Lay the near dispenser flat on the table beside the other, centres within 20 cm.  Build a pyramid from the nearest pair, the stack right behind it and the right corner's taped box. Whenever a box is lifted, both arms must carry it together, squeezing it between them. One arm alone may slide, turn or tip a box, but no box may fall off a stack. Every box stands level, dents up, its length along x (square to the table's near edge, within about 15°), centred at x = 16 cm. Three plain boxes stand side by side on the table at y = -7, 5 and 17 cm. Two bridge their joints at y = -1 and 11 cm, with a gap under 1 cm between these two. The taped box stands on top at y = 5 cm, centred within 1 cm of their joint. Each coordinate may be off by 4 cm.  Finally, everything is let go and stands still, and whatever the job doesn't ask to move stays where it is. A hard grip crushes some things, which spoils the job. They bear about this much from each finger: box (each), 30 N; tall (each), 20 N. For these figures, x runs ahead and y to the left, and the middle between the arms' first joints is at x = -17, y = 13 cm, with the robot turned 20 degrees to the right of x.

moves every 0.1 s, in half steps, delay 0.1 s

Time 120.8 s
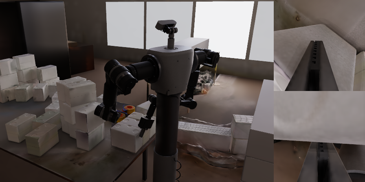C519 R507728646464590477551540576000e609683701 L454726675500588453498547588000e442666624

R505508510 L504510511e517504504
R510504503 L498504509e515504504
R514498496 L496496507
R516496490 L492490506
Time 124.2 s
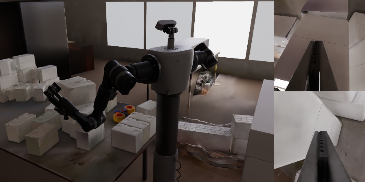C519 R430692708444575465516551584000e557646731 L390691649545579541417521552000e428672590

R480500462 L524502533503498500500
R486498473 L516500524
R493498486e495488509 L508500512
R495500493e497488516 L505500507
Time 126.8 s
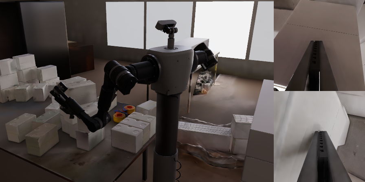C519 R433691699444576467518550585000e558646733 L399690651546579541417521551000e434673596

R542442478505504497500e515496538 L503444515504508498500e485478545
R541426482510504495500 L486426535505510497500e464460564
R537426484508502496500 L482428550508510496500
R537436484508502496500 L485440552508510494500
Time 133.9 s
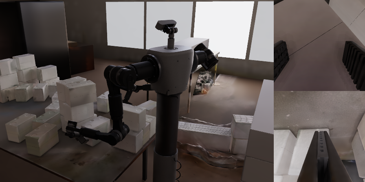C519 R460729734460581458576504435000e570657737 L401736672518550585436440548059e466686577

L536498578512518513492
L531496565511516512483
L529496556508514509485
L512498529506508505486
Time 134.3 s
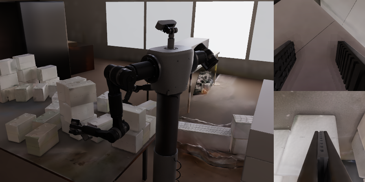C519 R460729734460581458576504435000e570657737 L408736686524545586447431550039e465686582

L501498508505504504490
L486494488509504511482
L477488478516508516485
L475486477520510520485
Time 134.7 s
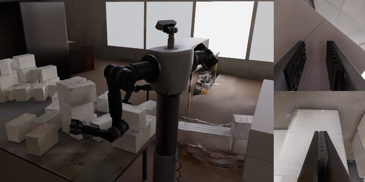C519 R460729734460581458576504435000e570657737 L407734686525539588455424547018e463685582

L476484479523510525488
L482484485522508524490
L488484490520508520495
L492490494514506514500
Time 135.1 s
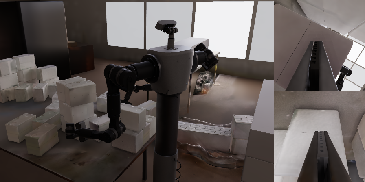C519 R460729734460581458576504435000e570657737 L404730683526528592474410535000e459685579

L495494496508504509500
hold
hold
hold
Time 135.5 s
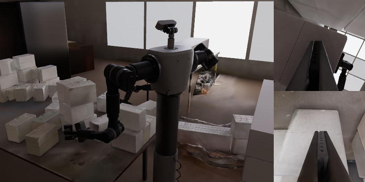C519 R460729734460581458576504435000e569656737 L404730682527526593478408532000e458685579

hold
R493500496497502497500 L506500502500498500500
R485500493494504495500 L515500504502496501500
R475498487493506496500 L522502508503496503500
R472496484493506496500 L528502510503496500500
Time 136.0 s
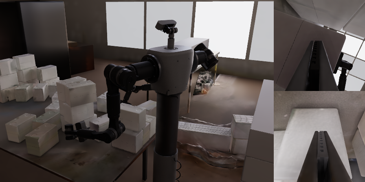C519 R457730732461581456574499432000e565653737 L406730683524525594478407530000e461685579

R476496479493504496500 L528502513
R474496478495502496500 L526502516503498500500
R482496485 L517500511
R488494490 L509500508
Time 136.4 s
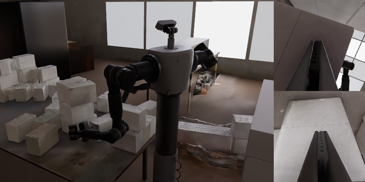C519 R453730729462580454573495431000e560648736 L410730685523523595477407528000e465686580

R494498495 L506500508
R495500496 L506500508
R494500495 L508500506
R494498492 L506500505
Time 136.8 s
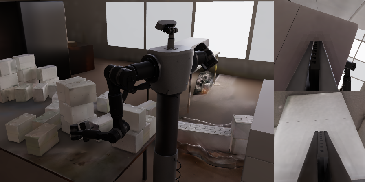C519 R452730728462581455573496431000e558646735 L410730687522523595478407528000e467686581

R497498495 L505498504
Le498500490
Le496500492
hold
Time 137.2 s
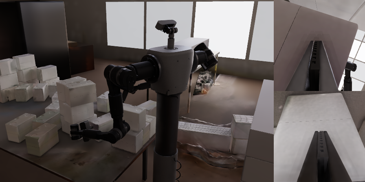C519 R452730728462581455573496431000e558646735 L410730687522524595478407529000e467686580

hold
hold
R498490499 L503492503
R498484499 L505484504
R503468505497500503500 L510468506
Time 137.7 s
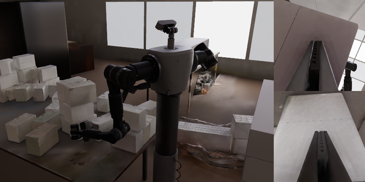C519 R452729728462581455573496432000e559647736 L410729687522524595478407529000e468686580

R510452513496498505500 L518454510500498500500
R524442533494494508500 L538438527503496500500
R535436548488492511500 L555430541503494500500
R550434574483492514500 L573428559501494498500e571502502
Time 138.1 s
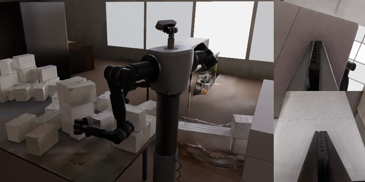C519 R458715735460574446576495436000e566650742 L418716693518525595476407528000e478686581

R560436587479490516500 L586428572504494498500e568500503
R566442595477490518500 L589434583
R568444596477492518500 L584438589
R566446592477498518500 L569434598504504498500e509496539
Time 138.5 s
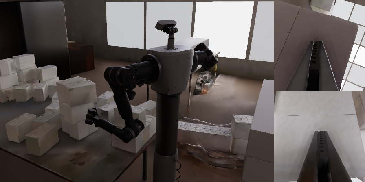C519 R470704751456560433582495442000e573651752 L432704707516524596476407527000e487686585

R567444591475500518500 L562432607503508497500e478498539
R572446582476504519500 L550434608500516503500
R574442573479510519500 L541434613499518504500
R581456547482514519500 L536438603499520504500e419486565
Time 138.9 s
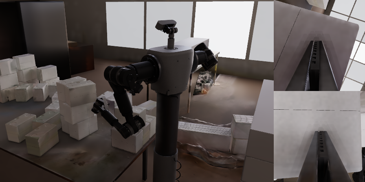C519 R484690767447540425581497441000e583653759 L441692729523525594478407530000e482684596

R583466526485516518500 L535442592499522504500e402486548
R587480487487514518500 L538462563498524509500
R589490460490514518500e578598411 L544468545499522507500
R589496429490512518500e575596386 L552478523498524506500e430488509
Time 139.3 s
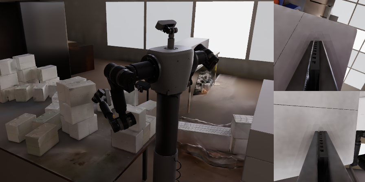C519 R502682767435524428574502433000e599668749 L449684743537527589486407534000e466681605

R584500406491510516500 L556482505499526507500e421492494
R573510389495504512500 L553496484498528512500
R564510384498500509500 L552496476498528509500
R553504378 L551494470499530507500
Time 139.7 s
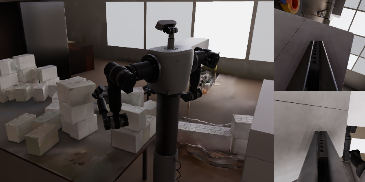C519 R519682742431515429572507431000e615683723 L460681741554531579500407536000e453679606

R546502377497498500500 L548492468500530506500e444488492
R538500375e535518381 L547494463500530506500e443486494
R533500371497500497500e533512374 L549500455501534508500
R523502373495502493500 L546502455502534507500
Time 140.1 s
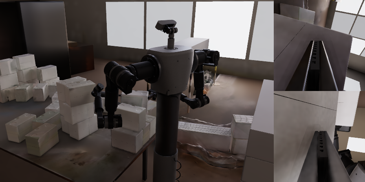C519 R526682718432514428573507432000e623687703 L469680734567533566511407535000e445677606

R519504372495502490500 L547502451502534507500
R512512390495502490500 L536514454500528506500
R505522405494502492500 L530522458502524504500
R500524438495502496500 L517526470502516501500
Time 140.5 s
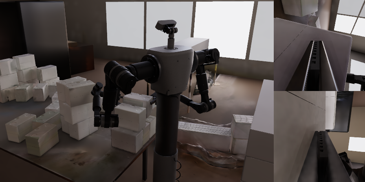C519 R529685695433517428573500432000e630686683 L477683724579535551522407530000e441675606

R499522467 L507524482500508500500
R498512490 L504514493
R497502497 L503504497
hold
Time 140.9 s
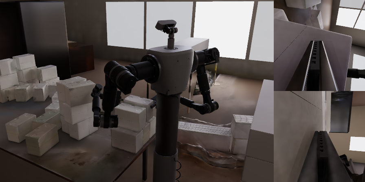C519 R528688691432517428573499431000e632685677 L478686722581535548523407529000e440675605

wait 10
R497510497497502500500 L501510496497500500500
R492520494496504502500 L500520494496502502500
R491522489 L498522490
R490520487497502500500 L496520486499502502500
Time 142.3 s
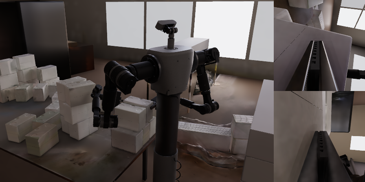C519 R527691689431515429572499430000e632685675 L477689721580537547524408530000e440675605

R490512487 L496514486
R492506488 L495508488
R501502490 L493504496
R508500494 L490502502
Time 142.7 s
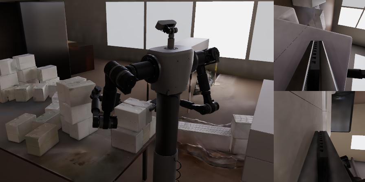C519 R526692687431514429571498430000e633684673 L476691719581537546525408531000e439675604

R515498494e523500501 L487498510
R519496496e527500502 L484496513
R531500519507494498500 L479500524498492499500
R538500545514490496500 L479506534498484496500
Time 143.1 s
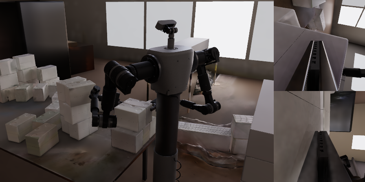C519 R530692687431515429572499430000e635685678 L474691721580537547524408531000e439675605

R537510589522486492514 L492522540501478493500
R537520620526484491506 L504534545502474491500
R533524641529486490504 L516544540501478490500
R531526644529488490505 L520546538501480493500
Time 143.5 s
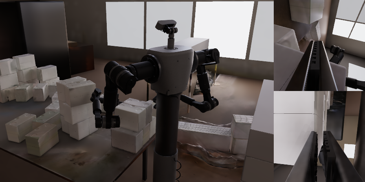C519 R538695709441531426579505439008e637687699 L472696731573532561513407533000e445677606

R528526644527492489512 L525546539502486494500
R529524642524498487509 L529544537504492495500
R533524641520504488512e497484594 L529544537503496497500
R536526640516506490510e498482580 L530542539504500495500e502484538
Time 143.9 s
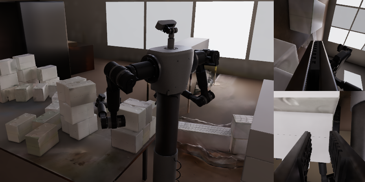C519 R545701738446548431581509442026e637685723 L478707739569529567508406532000e452677609

R536526637514508493513 L529540537502502494500e491478545
R539526640514510493510 L522540536498504496500
R541526634514508496512 L517540535495504496500
R541526634517504499509 L516536537491500495500
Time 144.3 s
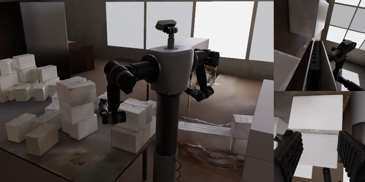C519 R553707766445557439579511439045e638680739 L482716746571526565505405532000e452673619

R541528634521500500512 L511530533485500496500
R541528637525498498510e498460574 L508530531481500497500e475454557
R536530637529500496514e492460569 L502530528476500503500e468450557
R527532638531500497511 L500536518471504507500
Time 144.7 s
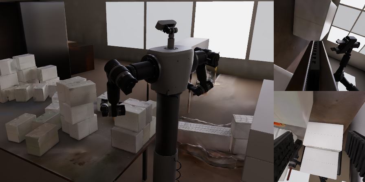C519 R561714795446568451579522443064e639672754 L484724752571534562503411546000e450664630

R517542629531502497505 L496534507470506514500
R504550629531506500500 L499530502469506521500
R488558605525510505500 L500532487473506529500
R476562582516512509500 L502532479476504535500
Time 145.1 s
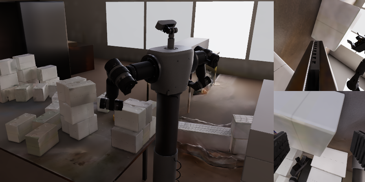C519 R563725822443577470576535446069e635666763 L484731753566557548516426565000e446657638

R466568555508512512500 L507538477482502534500e474500491
R459568539503512515500 L507546477483500533500e486496498
R469554515499508510500 L504542485489502522500
R477538499498504506500 L513532500497502510500
